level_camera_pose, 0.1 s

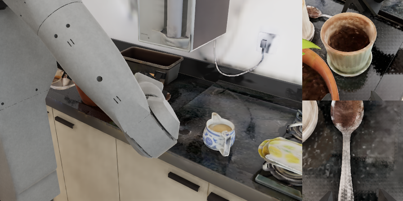R 26 615 1124, 24 72 65, 91 8 -42, 40. L -241 499 1127, 86 50 -4, -5 1 -100, 33. Camera 660, 0 47 88, 100 0 0
R507654531524572565591508458040 L440625532586550496495501400033

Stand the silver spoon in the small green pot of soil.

R506658532524572565590508458041 L440625532586550496495501400034
